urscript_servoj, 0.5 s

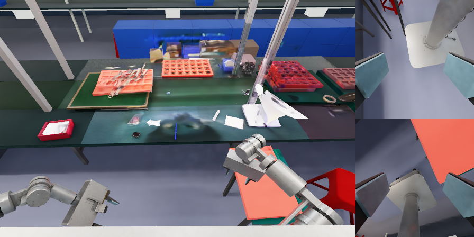R joints 128 -97 54 57 16 -92 -116, 420 -279 114, 1 0 -100, -49 -87 0, 82. L joints -93 -51 145 -107 -55 54 59, 259 272 121, -10 -57 -82, -98 18 0, 82. Torso joints 148. Base. Camera 73 2 876, 69 0 -73, -1 -100 0
servoj([2.2377, -1.6982, 0.9348, 0.9936, 0.2836, -1.6068, -2.0328]) # right
rq_move(0) # right
servoj([-1.6151, -0.8863, 2.5326, -1.8709, -0.9524, 0.9382, 1.0233]) # left
rq_move(0) # left
set_torso([0.148])
set_base([0.000, 0.000, 0.0000])

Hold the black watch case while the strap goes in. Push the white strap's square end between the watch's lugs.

set_base([0.020, 0.000, 0.0000])
